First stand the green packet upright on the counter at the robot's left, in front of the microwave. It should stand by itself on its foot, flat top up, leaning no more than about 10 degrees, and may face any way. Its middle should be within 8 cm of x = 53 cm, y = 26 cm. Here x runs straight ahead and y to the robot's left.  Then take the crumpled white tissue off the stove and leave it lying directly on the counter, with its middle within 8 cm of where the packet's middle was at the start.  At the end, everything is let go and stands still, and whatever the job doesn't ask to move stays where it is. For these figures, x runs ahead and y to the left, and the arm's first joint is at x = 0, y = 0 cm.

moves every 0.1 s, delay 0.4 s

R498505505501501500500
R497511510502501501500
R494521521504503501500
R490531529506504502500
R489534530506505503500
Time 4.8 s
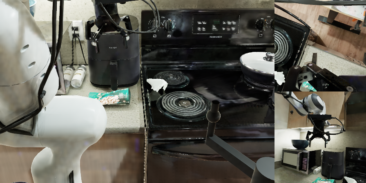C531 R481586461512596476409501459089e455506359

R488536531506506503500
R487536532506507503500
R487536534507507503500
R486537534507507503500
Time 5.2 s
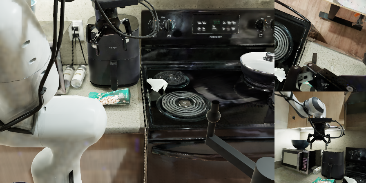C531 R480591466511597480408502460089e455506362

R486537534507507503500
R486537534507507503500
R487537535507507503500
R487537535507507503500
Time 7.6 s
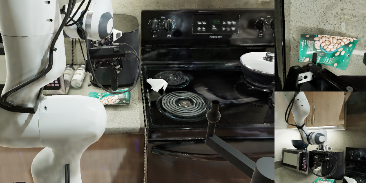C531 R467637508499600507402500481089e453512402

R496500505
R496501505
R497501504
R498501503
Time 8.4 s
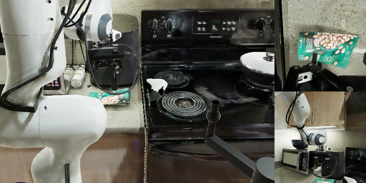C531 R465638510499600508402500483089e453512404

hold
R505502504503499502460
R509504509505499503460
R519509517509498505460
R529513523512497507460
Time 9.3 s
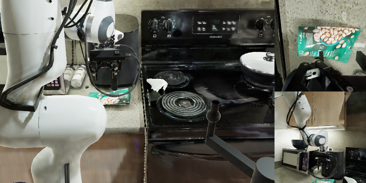C531 R467639515495599515401497484063e454513406

R531516537515495507471
R528517539514495505481
R519520541510496503491
R512523543506497501500
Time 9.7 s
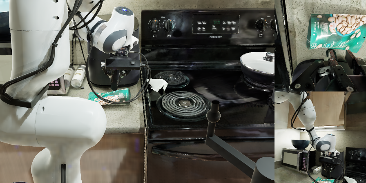C531 R477643523485594530402490483024e458517412

R506527541504497500500
R504529538503497499500
R504533529502497499500
R505535521502498499500
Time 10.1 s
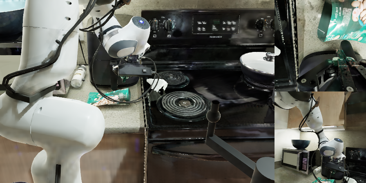C531 R485648532478589541403485480000e465523420

R505533512502498499500
R505530507502498499500
R505521497502497499500
R504512489502497499500
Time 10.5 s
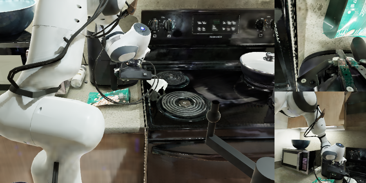C531 R485657541477588542403485479000e467531428

R503504480501497499500
R502499471500498498500
R495497464496501495527
R489495459493504493527
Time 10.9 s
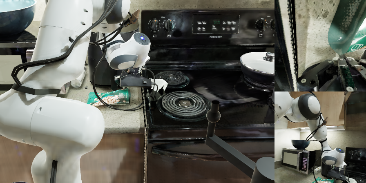C531 R485666542477588542403485479000e469537432

R481495454489508491540
R476495451486510489540
R475497445485511488539
R477499441484512488530
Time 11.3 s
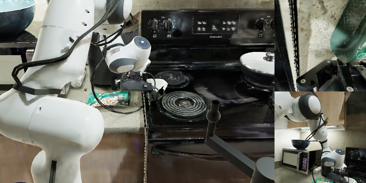C531 R486669538479589541403486481007e469536432

R485498437485509491521
R492497435485506494512
R499495448489503497500
R501493449489501499500
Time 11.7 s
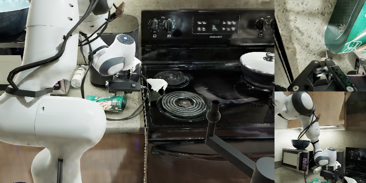C531 R479670528491595531401494492044e458531430

R501493448489500501500
R499493446489499501500
R497493447489499501500
R495493453491498502500
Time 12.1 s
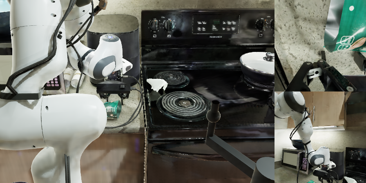C531 R476671516501598520400501500060e448528427

R494493461493498502500
R495487471495499502500
R496481479496499501500
R496469483497496498500
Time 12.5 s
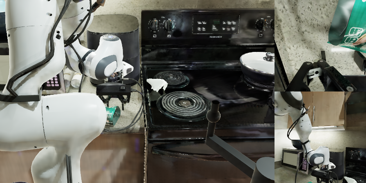C531 R477671505501599512400501501060e447525423

R496459484498494495500
R495454481499490490500
R494453477499488486500
R491461470500486484500
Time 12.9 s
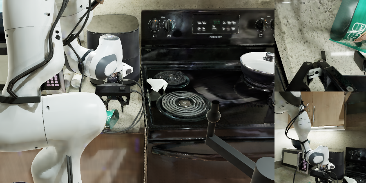C531 R477670501502600509400502500060e447522420

R489469465500485483500
R487480460501485482500
R486487459502484482500
R484492459502484482500
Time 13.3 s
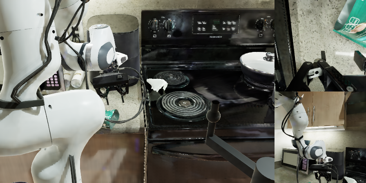C531 R478658501515598511402516490060e445517412

R484493460502484482500
R487492460502485481500
R489490463502485481500
R491488465503485480500
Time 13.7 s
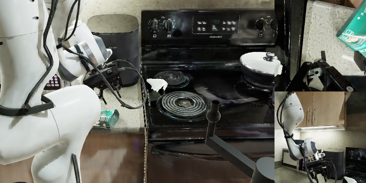C531 R475652493535592516411538475060e445512401

R491487467503484480500
R490487468503484479500
R490486469504484479500
R491487470504483478500
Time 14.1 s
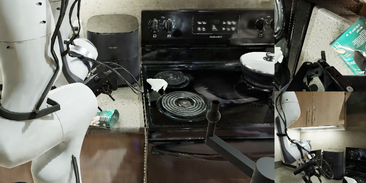C531 R471651484550583525426556462060e449509395

R492488470504483478500
R494498473505483478500
R497507477505483478500
R500507485504487483500
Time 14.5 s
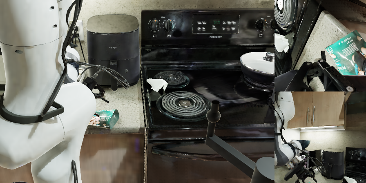C531 R467650475562570536447570453060e451508390

R503511491503489485500
R504512496503490486500
R504512497503491487500
R504511497503492488500
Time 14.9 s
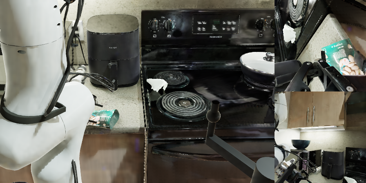C531 R464651467567556548469580449060e447508390

R503509499504492489500
R502504503503494492500
R501503505503494493500
R501502506503494493500
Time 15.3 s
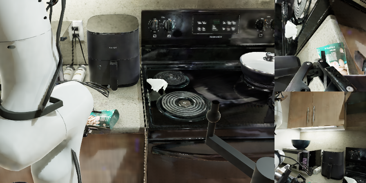C531 R465656463569549553482583448060e435511395

R501502504503494493500
R500503503503494493500
R500501504503494494500
R500499505503495495500
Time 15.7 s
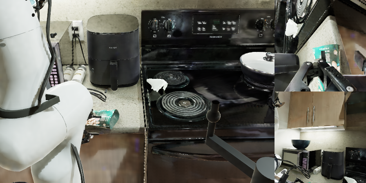C531 R465659462570544556489585448060e425515398

R500497506502496496500
R500495506502497497500
R500494506502497498500
R500493505502497498500
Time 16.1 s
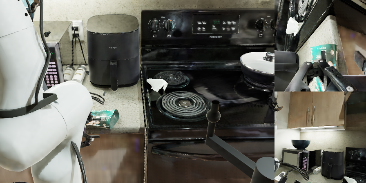C531 R465662461570540559494585448060e419518400

R500495503501498499500
R500496501
R500498499
R500498499
